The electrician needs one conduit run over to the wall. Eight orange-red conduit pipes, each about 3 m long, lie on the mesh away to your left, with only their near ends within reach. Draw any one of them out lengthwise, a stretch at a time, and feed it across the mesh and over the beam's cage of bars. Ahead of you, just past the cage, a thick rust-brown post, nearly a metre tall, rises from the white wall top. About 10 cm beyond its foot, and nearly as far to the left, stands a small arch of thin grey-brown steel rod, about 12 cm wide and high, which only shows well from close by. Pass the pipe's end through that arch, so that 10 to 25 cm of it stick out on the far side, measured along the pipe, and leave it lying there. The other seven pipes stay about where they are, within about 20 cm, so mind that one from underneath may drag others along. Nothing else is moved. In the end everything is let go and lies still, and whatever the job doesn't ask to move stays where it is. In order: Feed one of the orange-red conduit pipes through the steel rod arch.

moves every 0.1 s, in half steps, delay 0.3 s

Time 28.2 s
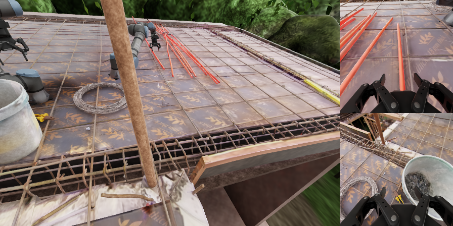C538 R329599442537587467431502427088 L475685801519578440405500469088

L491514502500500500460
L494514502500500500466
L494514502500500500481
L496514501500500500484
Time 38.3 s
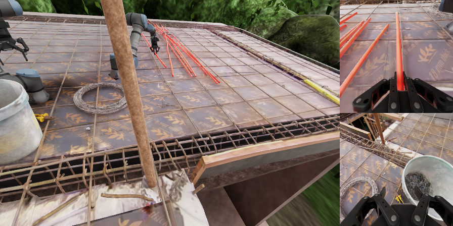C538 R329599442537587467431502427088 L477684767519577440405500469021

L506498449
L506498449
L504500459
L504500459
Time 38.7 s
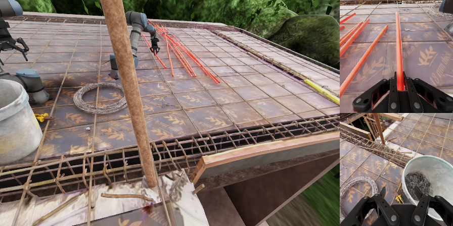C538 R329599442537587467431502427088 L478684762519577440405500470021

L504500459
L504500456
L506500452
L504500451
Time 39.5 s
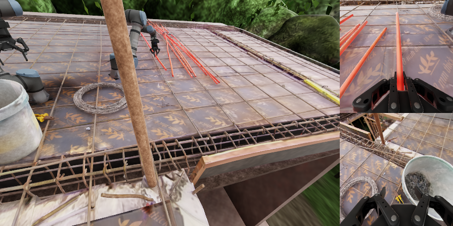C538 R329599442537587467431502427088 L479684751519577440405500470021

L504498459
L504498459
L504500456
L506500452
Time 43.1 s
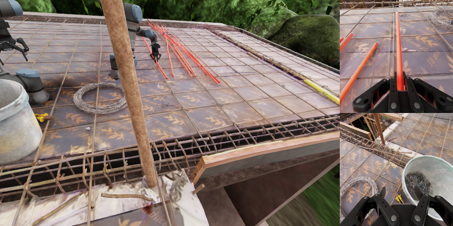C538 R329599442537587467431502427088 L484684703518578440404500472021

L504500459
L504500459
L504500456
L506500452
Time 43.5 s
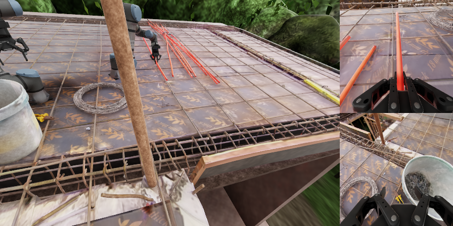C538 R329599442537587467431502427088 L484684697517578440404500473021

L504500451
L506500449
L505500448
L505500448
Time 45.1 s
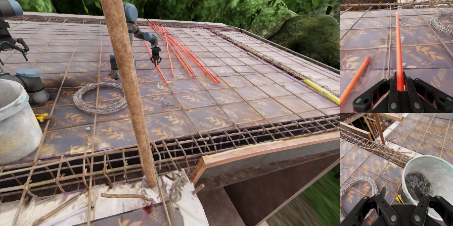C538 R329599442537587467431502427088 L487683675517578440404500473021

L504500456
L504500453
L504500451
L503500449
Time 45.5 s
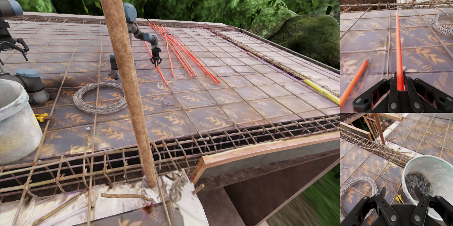C538 R329599442537587467431502427088 L487684670517578440404500473021

L505500448
L505500448
L504500459
L504500459
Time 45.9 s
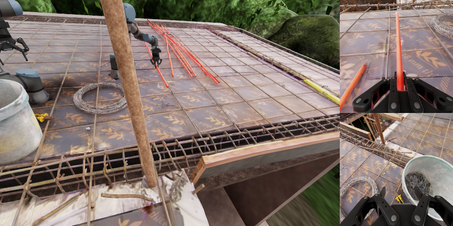C538 R329599442537587467431502427088 L488684665517578440404500473021

L504500459
L504500456
L504500453
L504500451
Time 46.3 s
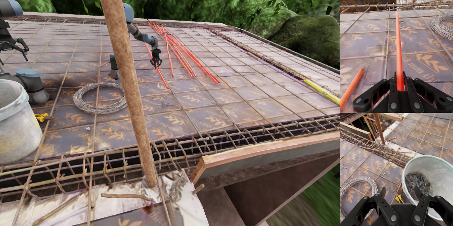C538 R329599442537587467431502427088 L488683659517578440404500473021

L504500451
L505500448500502500490
L505500448
L504500459
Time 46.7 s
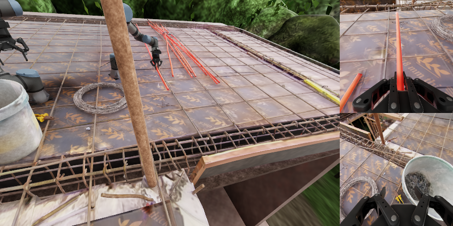C538 R329599442537587467431502427088 L489683654517578440404500473021

L504502459
L504502459
L504502456
L504500453
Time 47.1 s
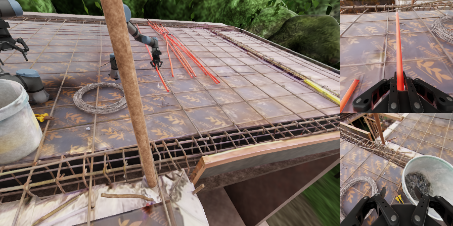C538 R329599442537587467431502427088 L489683648516578439403500474021

L504500451
L503500449
L503500449
L505500448
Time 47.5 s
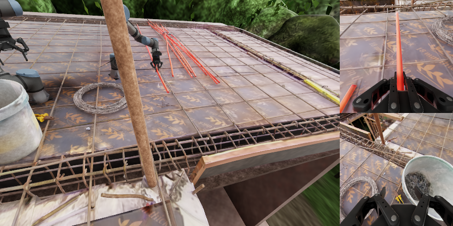C538 R329599442537587467431502427088 L490684643516578439403500474021

L504500459
L504500459
L504500459
L504500456
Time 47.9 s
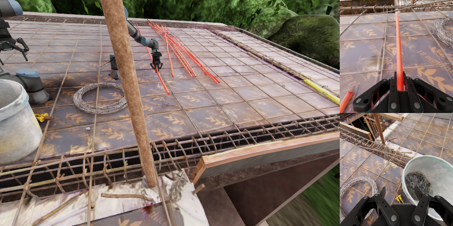C538 R329599442537587467431502427088 L490684638516578439403500474021

L503500452
L504500451
L503500449
L503500449
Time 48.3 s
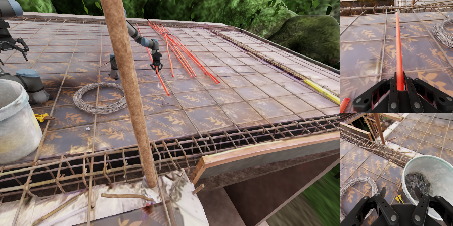C538 R329599442537587467431502427088 L491683633516578439403500474021

L503500449
L504502459
L504502459500502500490
L504502459
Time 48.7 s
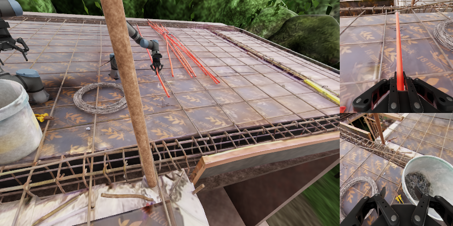C538 R329599442537587467431502427088 L491683627516578439403500474021

L504500456
L503500452
L504500451
L503502449
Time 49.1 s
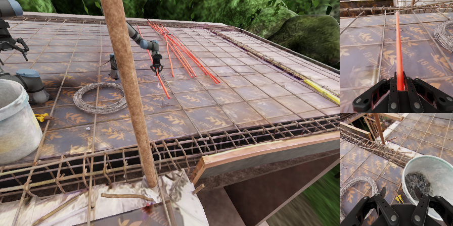C538 R329599442537587467431502427088 L492683622516578440403500475021

L503502449
L503502449
L504502459
L504502459
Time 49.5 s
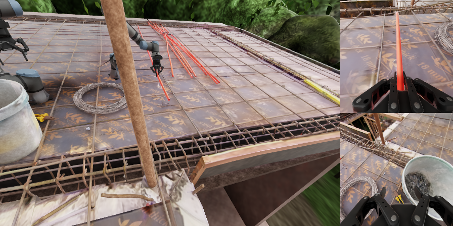C538 R329599442537587467431502427088 L493683616516578439403500475021

L504502459
L503502455
L503502452
L503502449
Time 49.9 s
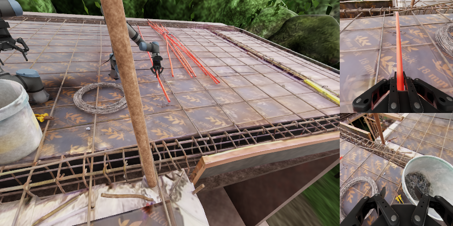C538 R329599442537587467431502427088 L493683611516578439403500475021

L503502449
L503502449
L503500449
L502500460
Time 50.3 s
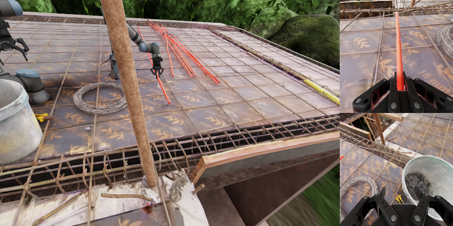C538 R329599442537587467431502427088 L494683606516578440403500475021

L502500460
L504502459
L503502455499502501490
L503502452
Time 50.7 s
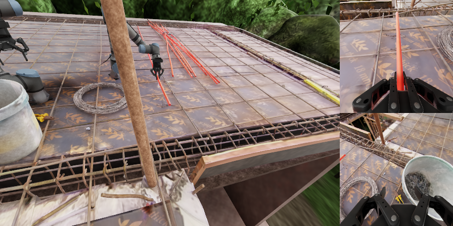C538 R329599442537587467431502427088 L494683600516578439403500475021

L504502451
L506500449
L506500449
L506500449
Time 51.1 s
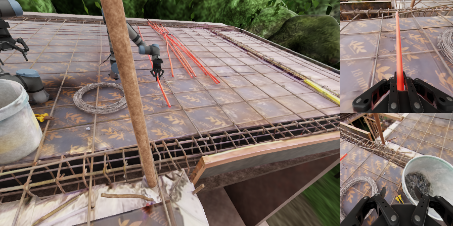C538 R329599442537587467431502427088 L494684595515578439403500476021

L505500461
L505500461
L505500461
L505500458
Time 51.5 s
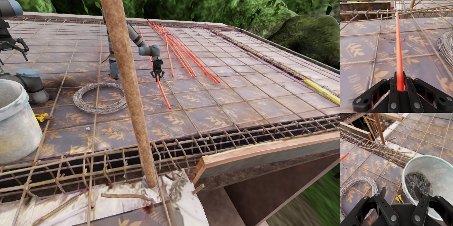C538 R329599442537587467431502427088 L495684589515578439403499476021

L506500455
L506500452
L506500449
L506500449
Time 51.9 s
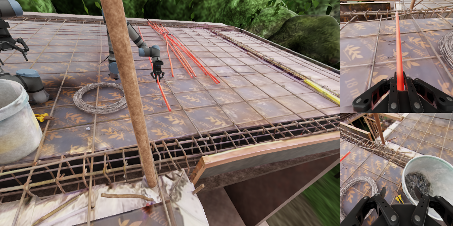C538 R329599442537587467431502427088 L495684584515578439403499476021

L506500449
L505500461
L505500461
L505500461
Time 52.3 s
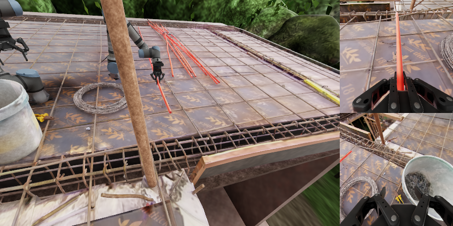C538 R329599442537587467431502427088 L496684578515578439403499476021

L505500458
L506500455
L506500452
L506500449
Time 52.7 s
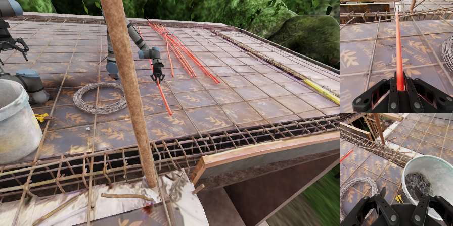C538 R329599442537587467431502427088 L497684573515578439403499476021

L506500449500502500490
L506500449
L505500461
L505500461
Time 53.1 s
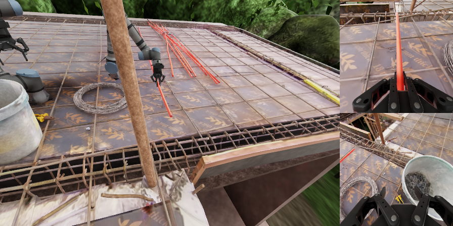C538 R329599442537587467431502427088 L497684568515578439403499476021

L505500461
L504500456
L504500453
L506500452
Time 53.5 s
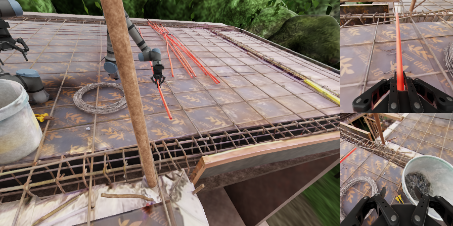C538 R329599442537587467431502427088 L498684562514578439403499477021

L507500451
L507500451
L506500449
L505500461
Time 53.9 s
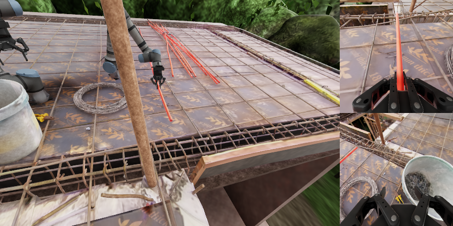C538 R329599442537587467431502427088 L498684557514578439403499477021

L504502459
L504502459
L504502456
L506500452
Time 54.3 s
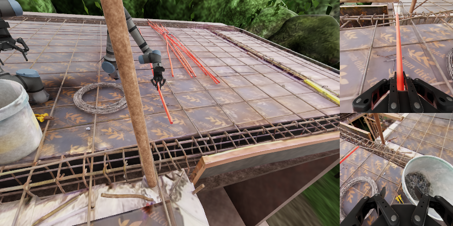C538 R329599442537587467431502427088 L499683551514578439403499477021

L506500452
L507500451
L507500451
L506500449
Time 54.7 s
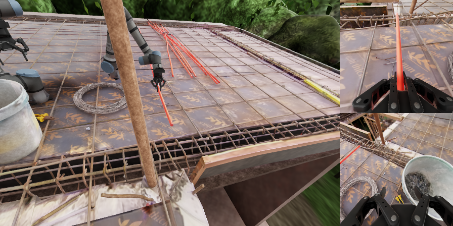C538 R329599442537587467431502427088 L499684546514578439403499477021

L505500461
L505500461
L504500459500502500490
L504502456
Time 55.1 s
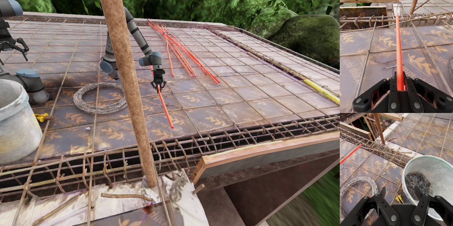C538 R329599442537587467431502427088 L500684541514578439403499477021

L506502452
L506502452
L506500449
L506500449
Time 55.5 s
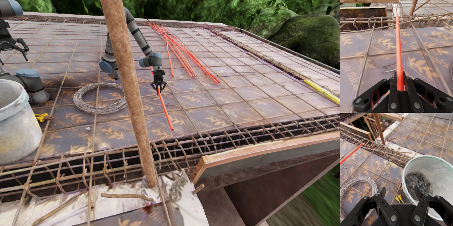C538 R329599442537587467431502427088 L500684536514578439403499477021

L506500449
L505500461
L505500461
L505500461
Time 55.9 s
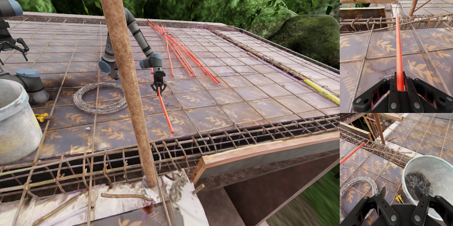C538 R329599442537587467431502427088 L501684530513578439403499478021

L504500456
L506502452
L504502451
L506502449
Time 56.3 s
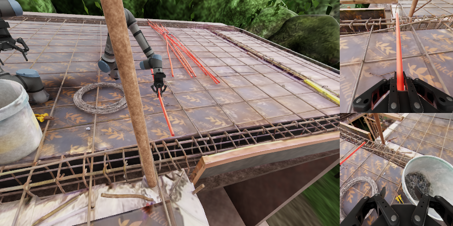C538 R329599442537587467431502427088 L501684525513578439403499478021

L506500449
L506500449
L505500461
L505500461
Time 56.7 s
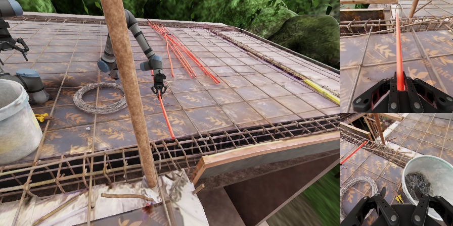C538 R329599442537587467431502427088 L502684519513578439403499478021

L505502461
L504502456
L506502452
L504500451
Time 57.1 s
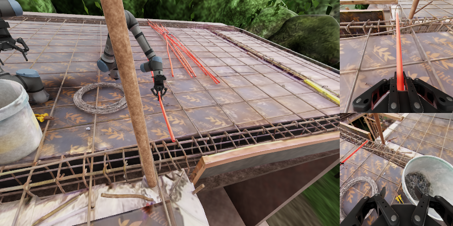C538 R329599442537587467431502427088 L502684514513578439403499478021

L506500449
L506500449501502499490
L506500452
L505502461
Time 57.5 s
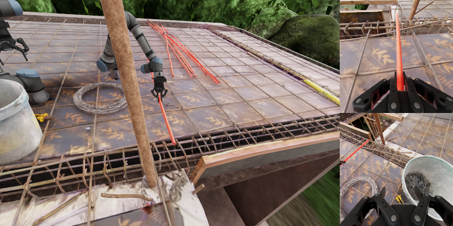C538 R329599442537587467431502427088 L503684509513578439403499478021

L504502462
L504502465
L504502465
L503502468
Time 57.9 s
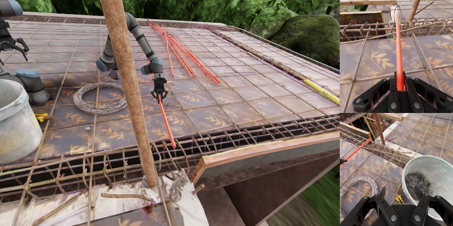C538 R329599442537587467431502427088 L504683503514578439402500478021

L502502469
L503502470
L503502473
L503502476
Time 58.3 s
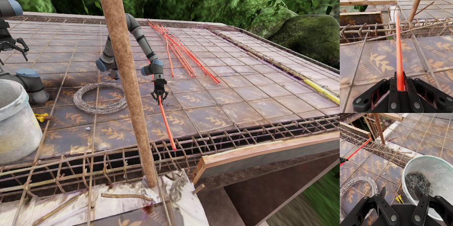C538 R329599442537587467431502427088 L504683499513578439402500479021

L503502479
L501502480
L501502483
L502502485
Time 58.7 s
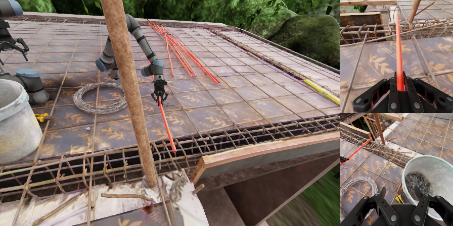C538 R329599442537587467431502427088 L504683496513578439402500479021

L501502486
L502502487
L501502489
L501502489
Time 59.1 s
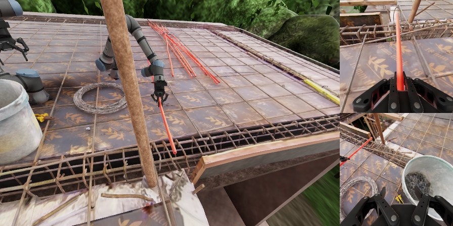C538 R329599442537587467431502427088 L505683494513578439402500479021

L502504490
L502504490
L501502492
L501502492
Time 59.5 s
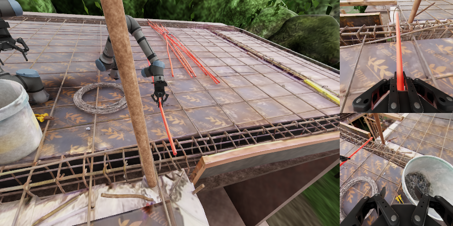C538 R329599442537587467431502427088 L505683492513578439402500479021

L501502492
L501502492
L501502492
L501502492
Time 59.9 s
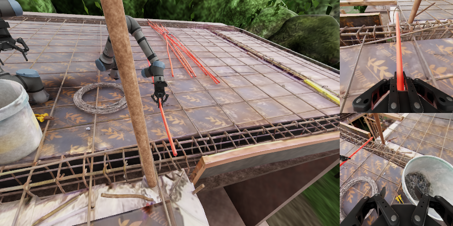C538 R329599442537587467431502427088 L505683491513578439402500479021

L501502492
L502502493
L500502494
L500502497
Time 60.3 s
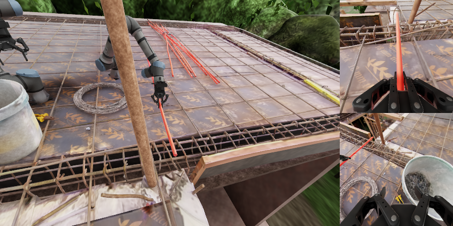C538 R329599442537587467431502427088 L505683490513578439402500479021

hold
hold
hold
L503506489
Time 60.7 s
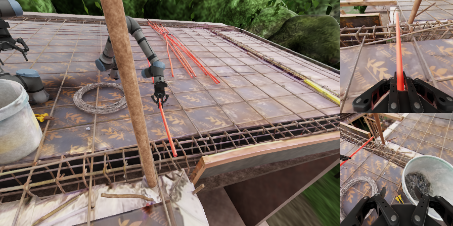C538 R329599442537587467431502427088 L505684489513578439402500479021

L504508478
L508512466
L508512461
L508514455
L508514455
L510514454
L510514454
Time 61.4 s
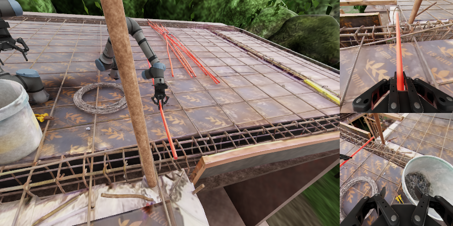C538 R329599442537587467431502427088 L506685486513578439402500479021

L510514454
L508514452
L508514452
L508514455
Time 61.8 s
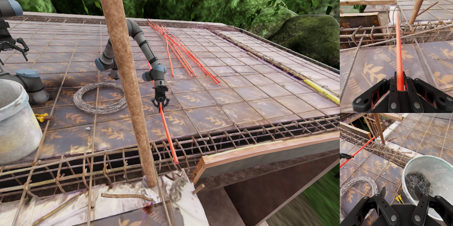C538 R329599442537587467431502427088 L507687480513578439402500479021

L510512454
L510508454
L510504454
L510502451
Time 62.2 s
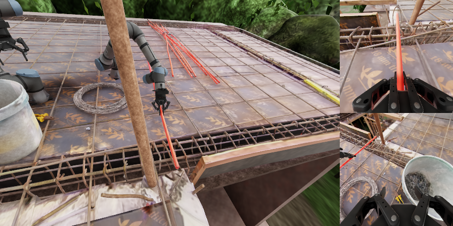C538 R329599442537587467431502427088 L508688475513578439402500479021

L510500451
L510500451
L510500451
L508500464
